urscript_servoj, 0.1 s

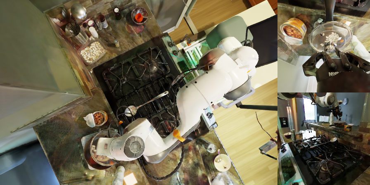R joints 4 31 6 -72 -6 137 3, 842 117 295, 52 7 -85, -13 99 0, 43. Camera 585 -29 1058, -3 -6 -100, -89 45 0
servoj([0.0679, 0.5490, 0.1014, -1.2635, -0.1020, 2.3952, 0.0568])
rq_move(130)

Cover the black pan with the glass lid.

servoj([0.0717, 0.5647, 0.1066, -1.2087, -0.1029, 2.3520, 0.0407])
rq_move(247)
